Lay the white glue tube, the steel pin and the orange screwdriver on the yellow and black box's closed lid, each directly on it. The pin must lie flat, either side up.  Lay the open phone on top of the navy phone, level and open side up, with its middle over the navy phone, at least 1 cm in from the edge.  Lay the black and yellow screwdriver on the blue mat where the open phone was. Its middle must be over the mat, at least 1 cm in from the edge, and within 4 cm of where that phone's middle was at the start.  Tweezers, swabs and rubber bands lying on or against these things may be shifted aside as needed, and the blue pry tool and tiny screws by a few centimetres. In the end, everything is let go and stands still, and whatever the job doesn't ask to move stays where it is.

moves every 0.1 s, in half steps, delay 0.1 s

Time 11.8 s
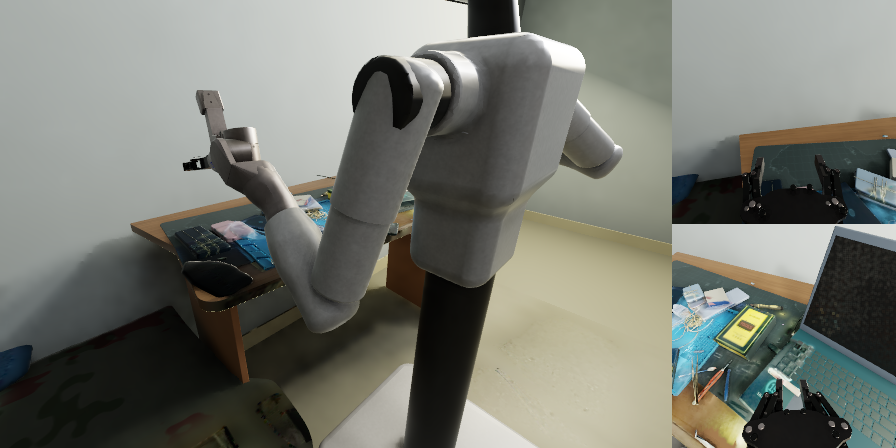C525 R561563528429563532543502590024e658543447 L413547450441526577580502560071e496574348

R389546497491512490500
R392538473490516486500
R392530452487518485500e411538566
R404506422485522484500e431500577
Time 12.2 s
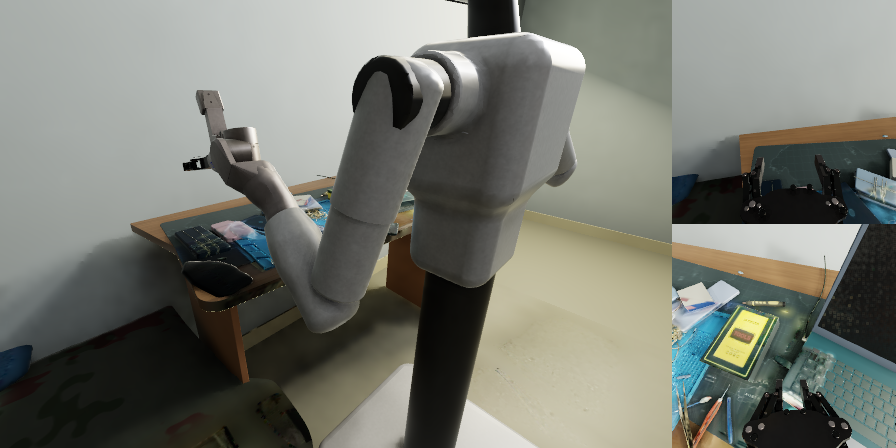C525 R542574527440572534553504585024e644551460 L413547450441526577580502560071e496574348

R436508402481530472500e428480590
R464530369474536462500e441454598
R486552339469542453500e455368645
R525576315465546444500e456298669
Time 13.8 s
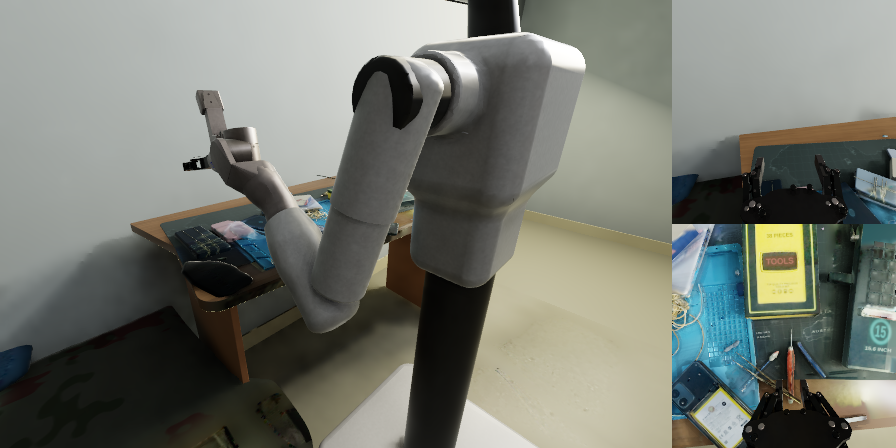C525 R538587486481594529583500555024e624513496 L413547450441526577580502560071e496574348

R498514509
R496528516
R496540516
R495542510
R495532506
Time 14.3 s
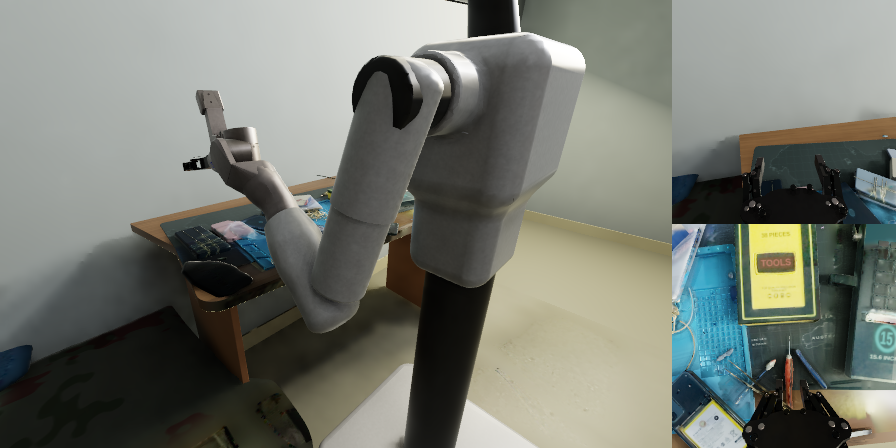C525 R537592489480594529583500555024e623514496 L413547450441526577580502560071e496574348

R497520503
R498510501
R499504498e493492504
R499502498499500498484e493492504
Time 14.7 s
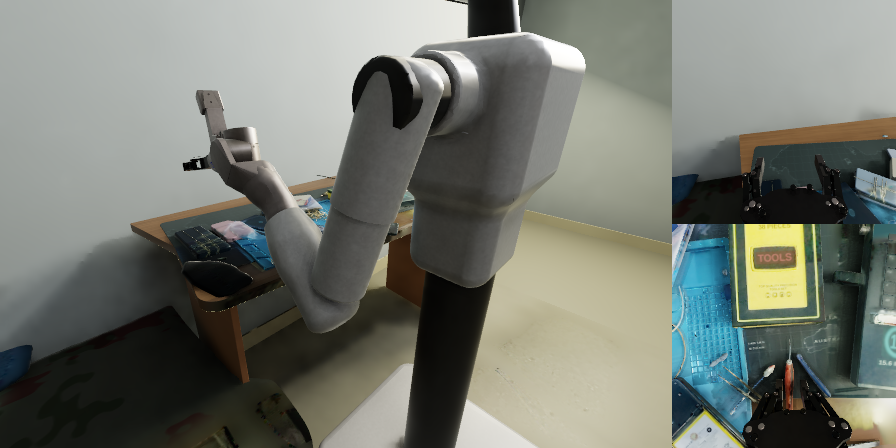C525 R537596490481594529584500555024e622515496 L413547450441526577580502560071e496574348

R498498499500498500484
R498500499500498500490
hold
hold
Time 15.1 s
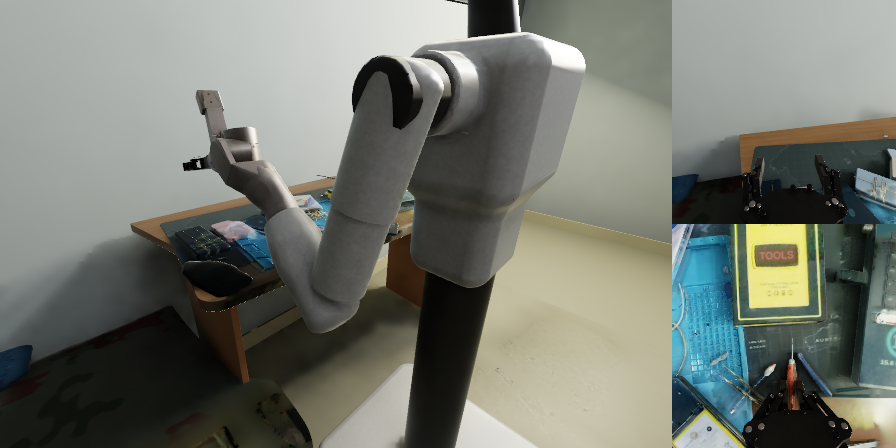C525 R537596490481594528583500556013e622514496 L413547450441526577580502560071e496574348

hold
R499488504515500508490
R498474509530500518490
R502474508532500518490
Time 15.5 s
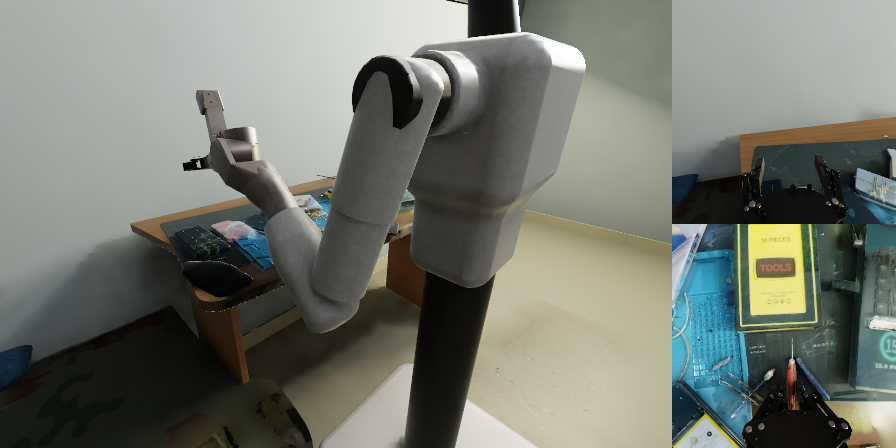C525 R536593492477590536583499555013e622514496 L413547450441526577580502560071e496574348

R503478512531500514490
R496480522526502511490
R493482527523502508490
R487476533514500504490
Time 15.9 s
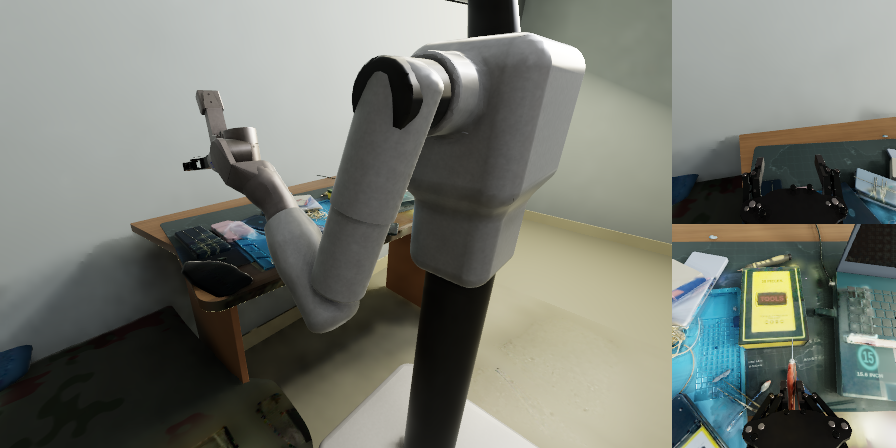C525 R535588496469578555584496553013e623515495 L413547450441526577580502560071e496574348

R483464540509498502490e502476501
R487474527e512496497
R497492511
R502502501500500500504
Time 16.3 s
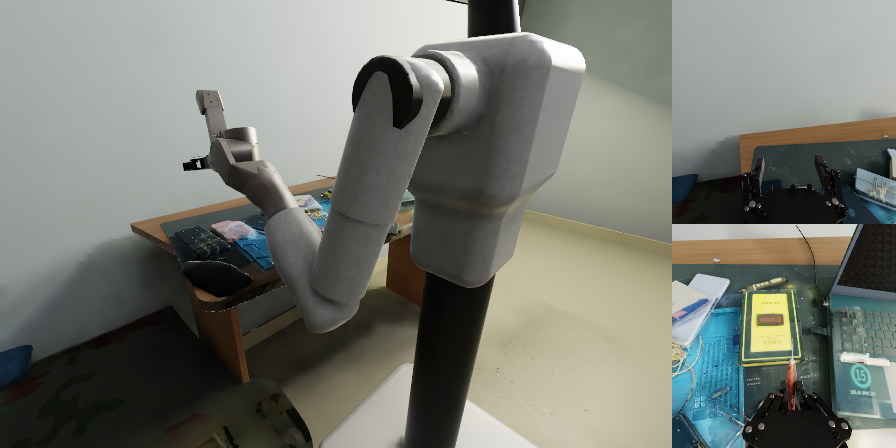C525 R532583501467574559584495554012e622511497 L413547450441526577580502560071e496574348

hold
R502500499500500500490
hold
R500500500500500500504
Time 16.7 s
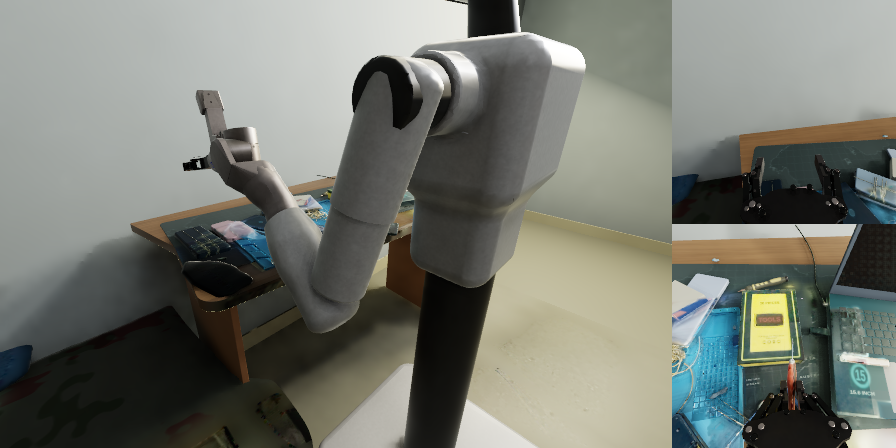C525 R533584501467574559584495554012e622511496 L413547450441526577580502560071e496574348

hold
R500500500500500500490
R474490541480494489490
R447480582460490478504
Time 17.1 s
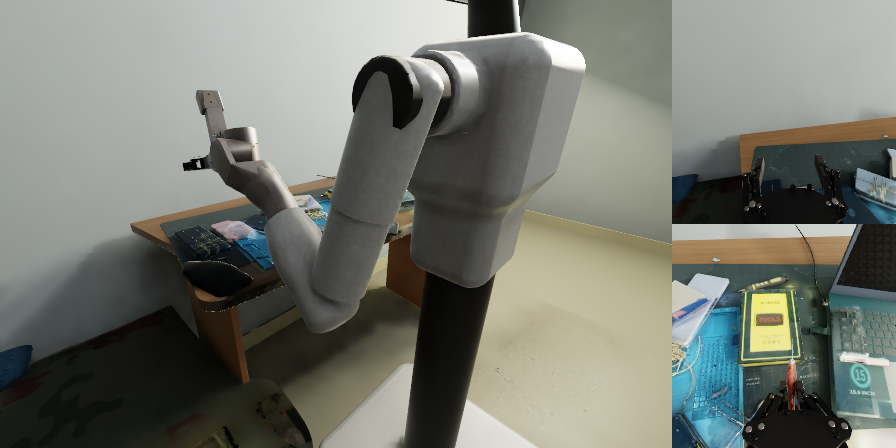C525 R532585501468577555583495555012e621510497 L413547450441526577580502560071e496574348

R427454621460494483500
R425458614460494483490
R446492580478498490490
R463520552498502499504e460522505
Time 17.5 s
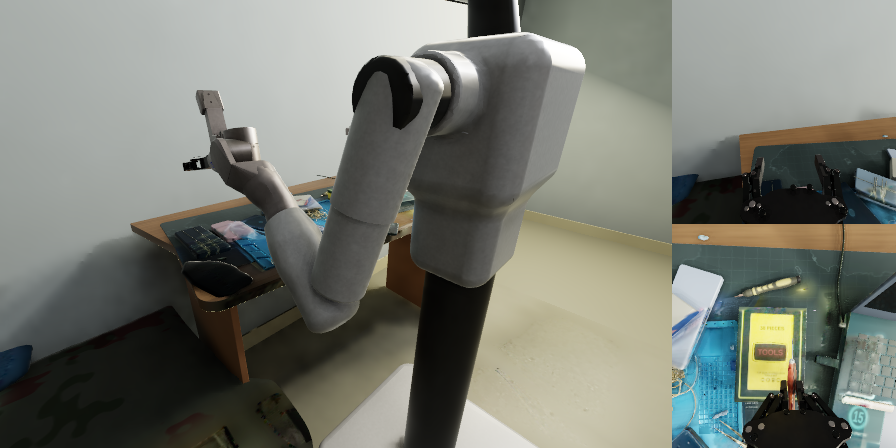C525 R521581519479594528579500562012e614505499 L413547450441526577580502560071e496574348

R487534514e486530502
R496526499
R497510497498498501490
R496502499
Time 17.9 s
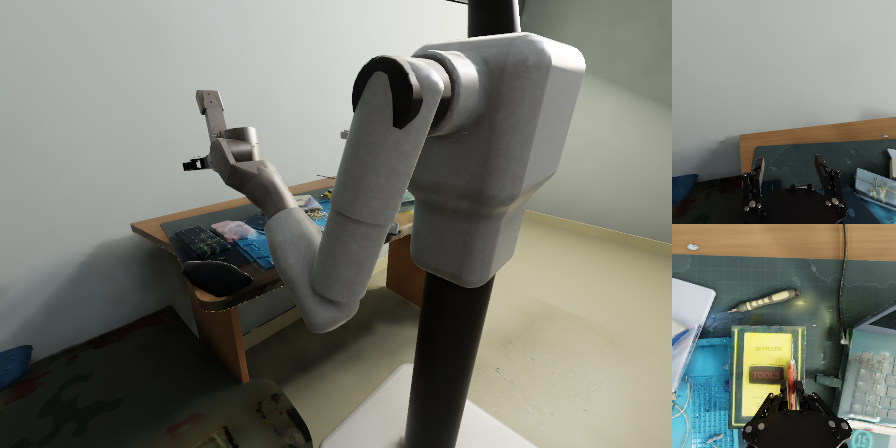C525 R519586523480594527579499561012e610508499 L413547450441526577580502560071e496574348

R496498499501500502514
R498498501501500502514
R498498499500500500511
hold
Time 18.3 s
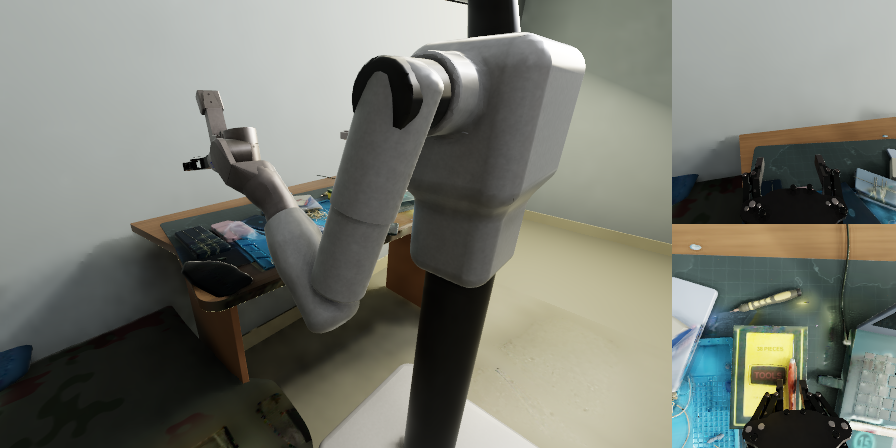C525 R519586523479594527579500562023e610508499 L413547450441526577580502560071e496574348

hold
hold
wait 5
R499486502
R497472503
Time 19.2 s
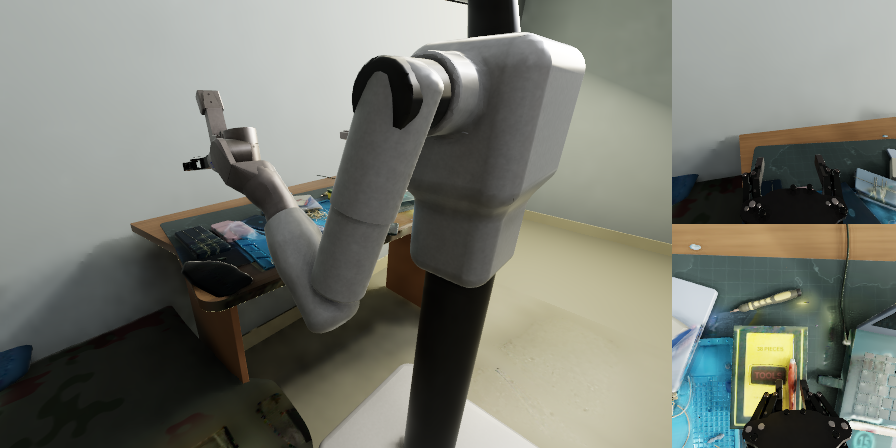C525 R518585523479594527579500562024e610507499 L413547450441526577580502560071e496574348

R481462478501496502500
R469462451499490502500
R457474423496484501500
R455484417496482501500
